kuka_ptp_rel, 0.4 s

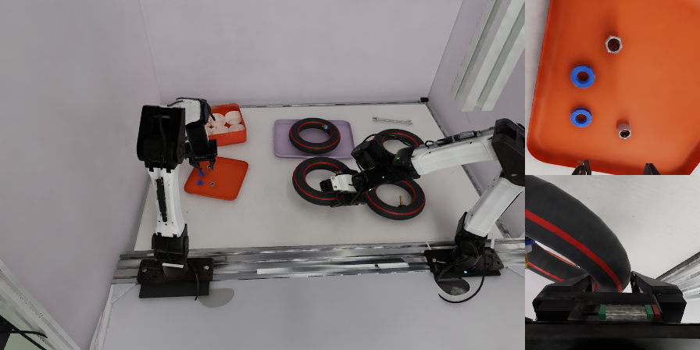R joints 58 86 47 -9 -10 -44, 177 -53 94, 18 64 -75, -92 -16 -36, 43. L joints -9 105 78 -59 4 -12, 344 333 75, 4 -7 -100, 5 -100 8, 32. Camera -560 187 939, 71 -3 -71, -4 -100 0

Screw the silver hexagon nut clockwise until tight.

R: PTP_REL {A1 -0.08, A2 -0.05, A3 0.00, A4 -0.08, A5 -0.06, A6 -0.07}
R: GRIP(32.3)
L: PTP_REL {A1 0.88, A2 1.24, A3 0.14, A4 0.45, A5 -0.57, A6 0.12}
L: GRIP(32.6)
